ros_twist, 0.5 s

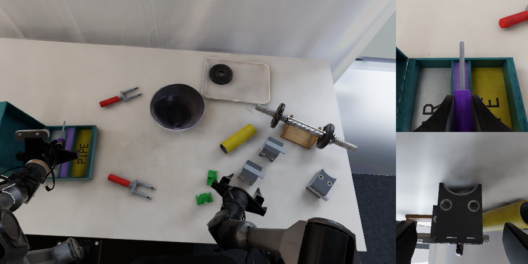R 221 -168 66, 67 -37 -64, 47 88 -2, 80. L 314 400 95, 75 6 -66, 8 -100 0, 16. Camera 17 0 867, 42 -3 -91, 4 -100 5

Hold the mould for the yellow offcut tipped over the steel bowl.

right_twist: {linear: {x: 0.039, y: -0.019, z: -0.040}, angular: {x: 0.03, y: 0.03, z: 0.01}}
right_gripper: {position: 0.080}
left_twist: {linear: {x: 0.000, y: 0.000, z: 0.000}, angular: {x: 0.00, y: 0.00, z: 0.00}}
left_gripper: {position: 0.000}
